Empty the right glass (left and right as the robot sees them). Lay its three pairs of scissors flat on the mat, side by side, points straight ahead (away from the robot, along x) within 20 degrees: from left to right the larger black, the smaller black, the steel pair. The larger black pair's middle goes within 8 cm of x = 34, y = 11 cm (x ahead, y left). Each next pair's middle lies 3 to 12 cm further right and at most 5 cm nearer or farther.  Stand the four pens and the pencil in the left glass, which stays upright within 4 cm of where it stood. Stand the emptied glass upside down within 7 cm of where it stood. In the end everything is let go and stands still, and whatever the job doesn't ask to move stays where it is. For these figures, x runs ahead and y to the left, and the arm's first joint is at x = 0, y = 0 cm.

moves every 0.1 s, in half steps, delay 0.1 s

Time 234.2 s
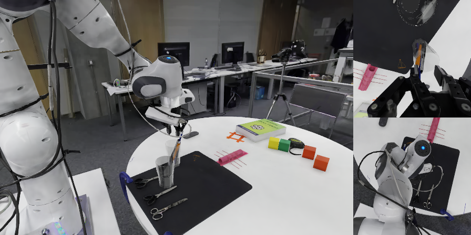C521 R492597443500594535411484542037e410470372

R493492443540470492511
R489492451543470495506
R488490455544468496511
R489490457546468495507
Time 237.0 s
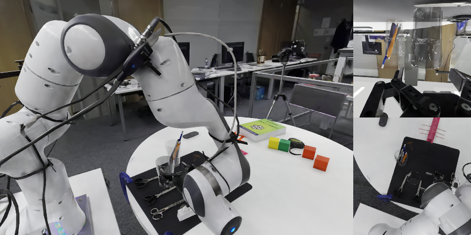C521 R489616414454510588411499454086e466502357

R499530490500490500500
R498526489499492498500
R496524490499492498500
R496522490497492500500
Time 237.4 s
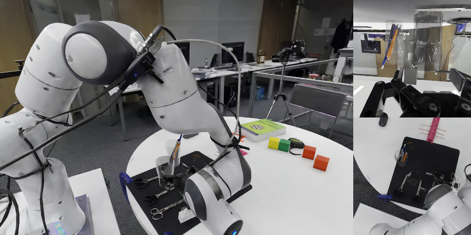C521 R489617414454509588411500454086e467504354

R496522490497492500500
R498520491497494500500
R499516496
R500510497
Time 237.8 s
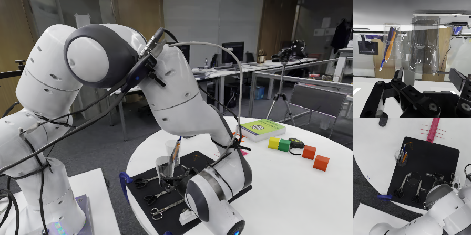C521 R488619412451510587413500451086e468505354

hold
hold
hold
R498496501
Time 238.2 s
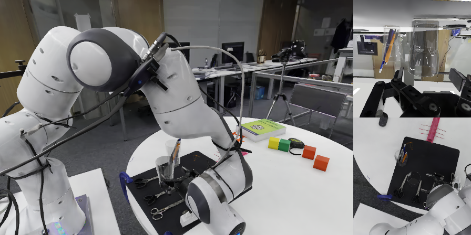C521 R488620412451510587413500451086e469506354

R498496501
R498496501
R498496501
R497496500
R497496500
R497496500
R497496500
R497496500
R497496500
R497496500
R497496500
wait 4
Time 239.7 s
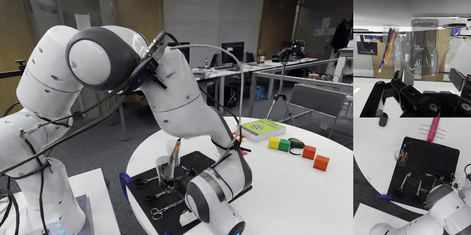C521 R488620412451510587413500451086e468506354

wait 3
R488504523
R474506546
R464508568e495494497
R460508579e495494494
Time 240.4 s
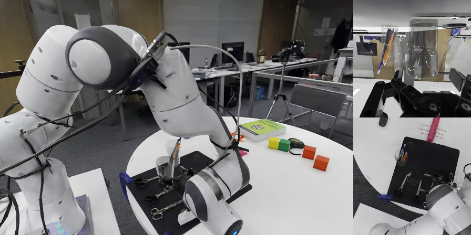C521 R485621416450511586413499450086e468505354

R472502559
R483500541
R492498528
R500496518e495500478
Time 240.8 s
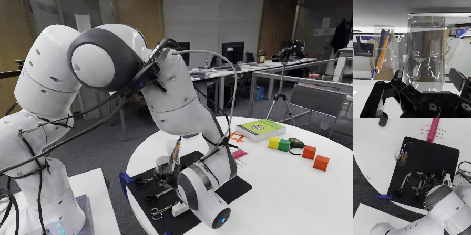C521 R480622424449511586414499449086e468505353

R502496514e496500477
R505496509
R503498503
hold
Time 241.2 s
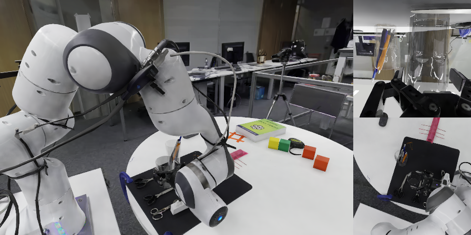C521 R481621425451511587413499451086e467505352

R501500504
R500500506
hold
hold
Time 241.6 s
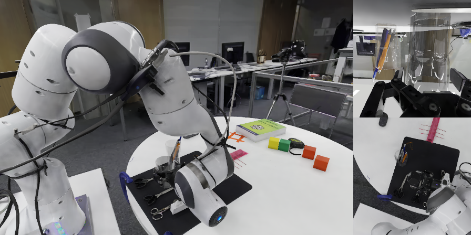C521 R481621426451511587413500451086e467505351

R502502499500500500460
R500502497500500500460
R500502497500500500460
R500500497500500500460
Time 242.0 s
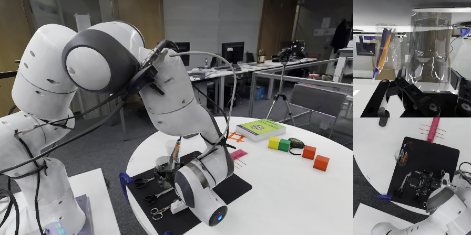C521 R481621426451511587413500451076e467504351

R500500497500500500460
R500500497500500500460
R499500498
R499500498
R499500498
R499500498
R500482500
R500464500
R500448500
R498430501e460454484
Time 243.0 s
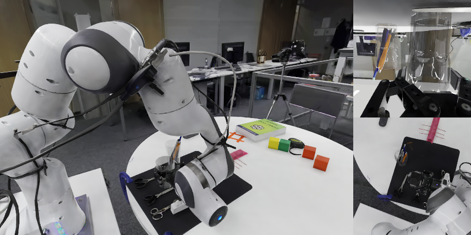C521 R481621426452511587413500451076e466504351

R497434503e463460485
R496446501
R496466501
R494478502
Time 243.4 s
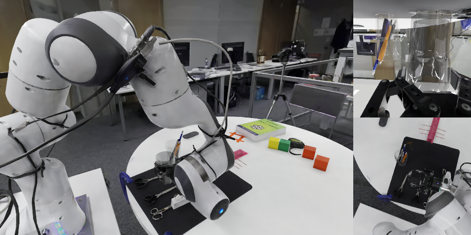C521 R481614425452511587413500451076e463500349

R495484507
R497488505
R501492504
R504494502
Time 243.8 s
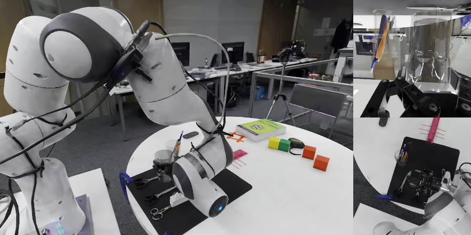C521 R480613426451512586413500451076e462498349

R504496502
R503498500490504525490
R503498500477506549490
R503498500457510582490
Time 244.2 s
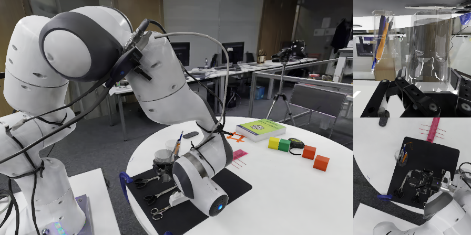C521 R480612426451511586413489452076e462498349

R504498502444514604490
R507500502433516618490
R508498503430516627490
R508498503426516632490
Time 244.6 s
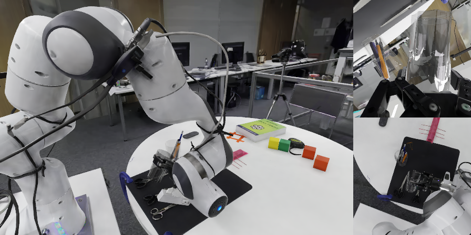C521 R480612425451511586434431471076e462498352

R508498503425518633490
R510500502425518633490
R511500501423518635490
R510500499423518638490
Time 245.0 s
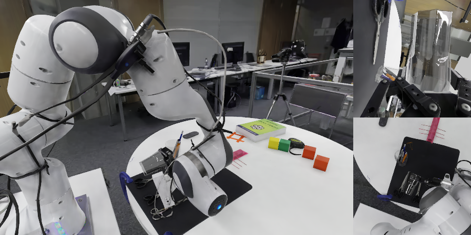C521 R479612426451511586492401508076e462497356

R510500499423518638490
R511500501422518639490
R511502501422518639490
R511502501425518633490
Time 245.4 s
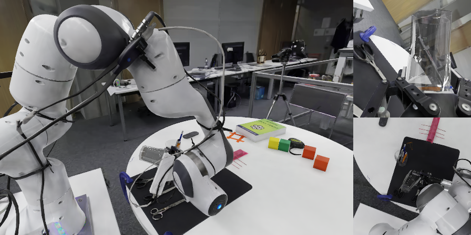C521 R479612426451511586547420537076e462496359

R511502501427518629490
R511502501438516612490
R510502499448512593490
R510504499467508560490
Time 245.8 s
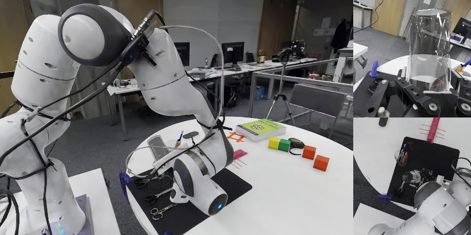C521 R479612426451511586585483550076e462496362

R510504499482506534490
R510504499492504518490
R510504499496502511490
R510504499498502507490
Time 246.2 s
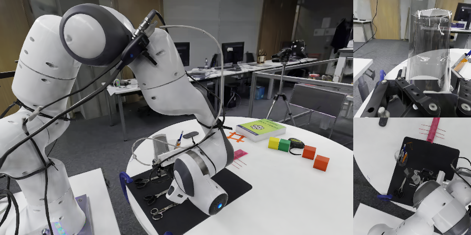C521 R479612426451511586587498550076e462496362

R510504499498502504490
R508504501
R506504500
R504504502
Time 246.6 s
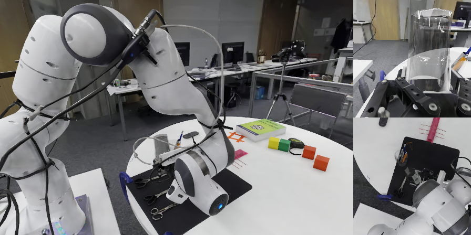C521 R480612426451511587587499549076e462496363

R503504500
R500504500
R500504500
R500504500
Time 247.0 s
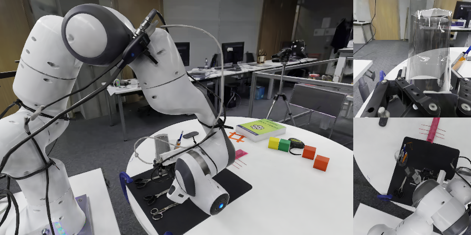C521 R481612426451511587587500549076e462496363

hold
hold
hold
hold
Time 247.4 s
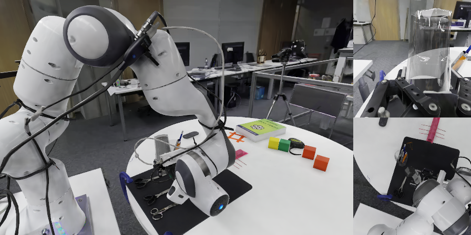C521 R481612426451511587587500549076e463497363

R507518508496486495490
R514538517489472491490
R518556524484460485490
R519570531480452483490
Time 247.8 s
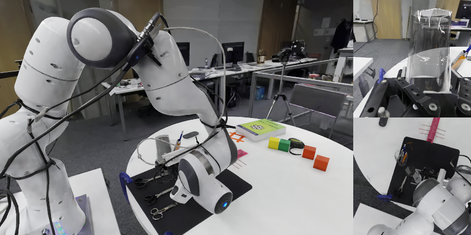C521 R482614427445514582583498556076e464499366

R520580533477448483490
R525584532476448481490
R529584528477452480490
R532584525479454481490
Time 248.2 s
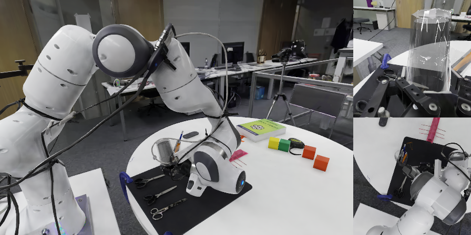C521 R484624432428526565567498575076e469506374

R527578516484466485490
R522572510488476489490
R521564500492488491490
R523554490495494494490
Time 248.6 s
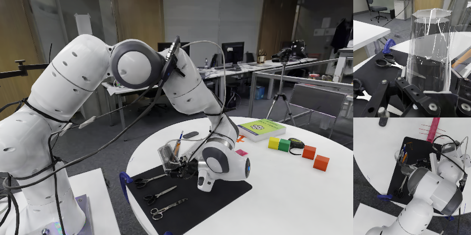C521 R486631435422533553556500583076e472512379

R528546484496496495490
R531542481496498495490
R528540484
R522542486496498495490
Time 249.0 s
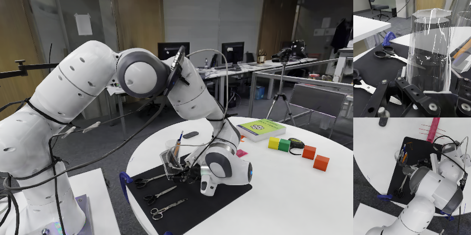C521 R489636434421533552555500584076e474517380

R518542487496498495490
R514550488495496494490
R514556488495498494490
R511560488493498492490
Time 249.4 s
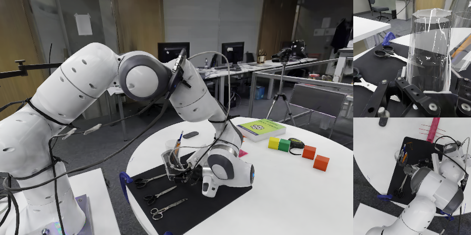C521 R490636434420531552555500584076e475519379

R511566488492498491490
R511572488492498491490
R511578488492498491490
R511578488491498489490
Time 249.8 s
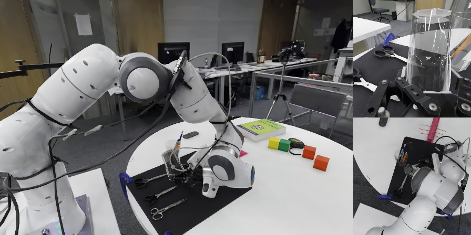C521 R490636434420530552555500584076e476520379

R511578488491498489490
R509576489492498488490
R508574488491498489490
R506572489492498488490
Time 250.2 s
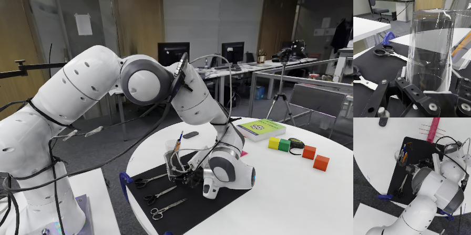C521 R490638434420530552555500584076e476521379

R506568489492498488490
R506566489492498488490
R506564489492498488490
R506562489492498488490
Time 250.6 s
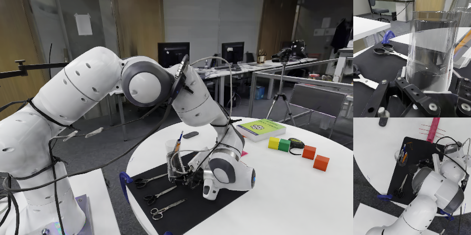C521 R490639434420529552555500584076e477522379

R506560489492498488490
R505532493492498488490
R503504495492498488490
R503504495492498488514
R503504495492498488511
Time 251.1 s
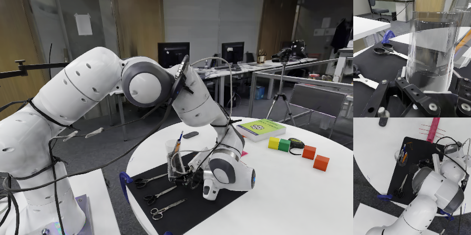C521 R491639434420530552555500584076e476522379

R500504494492496488511
R498506494492496491506
R495506494493498492500
R495506497495498494500
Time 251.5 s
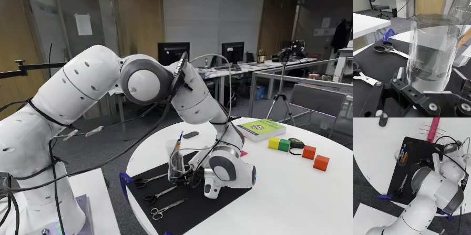C521 R491639433421534551554500584087e476520379

R496506498
R497504500
hold
hold
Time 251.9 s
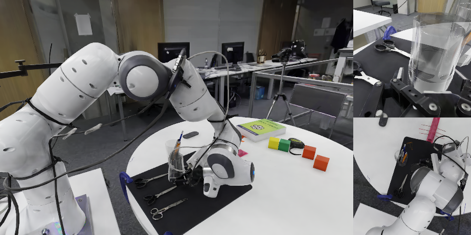C521 R490639433421536550553500585087e475519379

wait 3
R525490486
R547480472
R567464461
R576448453
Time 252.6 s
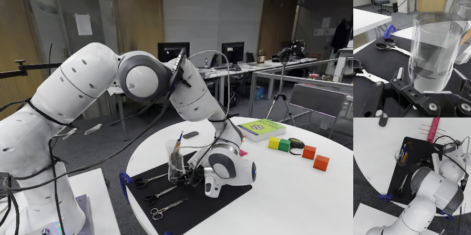C521 R494638431422538550554500584087e475518378

R570424453
R561408458
R549384465
R542368469
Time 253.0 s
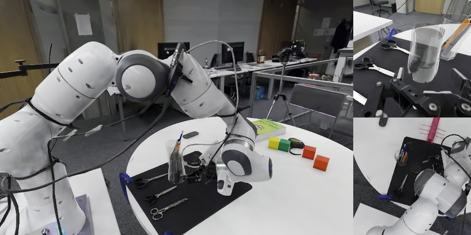C521 R504627425422537551555499584087e475516374

R527398479
R514436485
R502472490
R496492493502498506500
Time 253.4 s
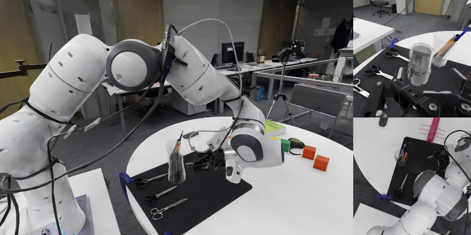C521 R508615423423538551554499584087e472512373

R493498492502498506500
R498500494
hold
hold
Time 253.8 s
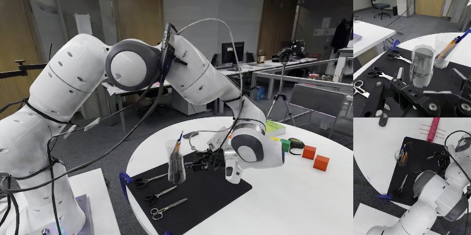C521 R507614422421536550554501584087e473512373

R505500503
R507500505
R504500505
R503500503
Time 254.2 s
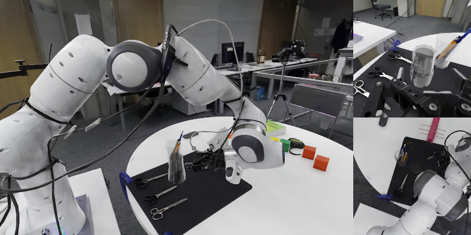C521 R507614422421536550554501584087e473512373

hold
hold
hold
hold
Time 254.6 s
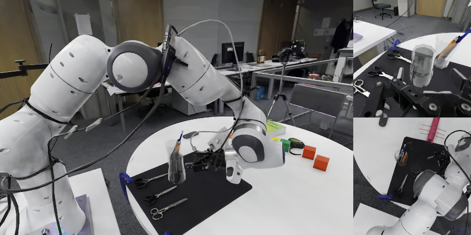C521 R507615422421536550553500585087e473512373

hold
hold
hold
hold
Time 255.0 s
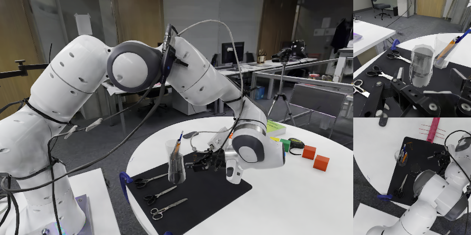C521 R507614422421536550554500584087e473512373

hold
hold
hold
hold
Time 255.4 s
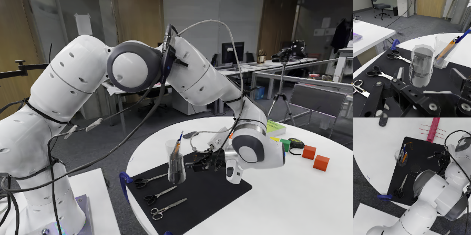C521 R507614422421536550554500584087e473512373

hold
hold
hold
hold
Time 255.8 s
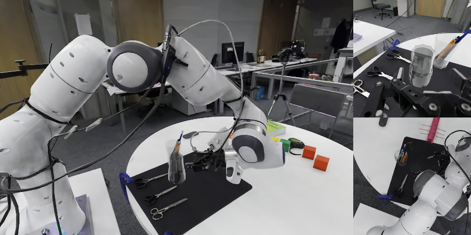C521 R507614422421536550554500584087e473512373

done
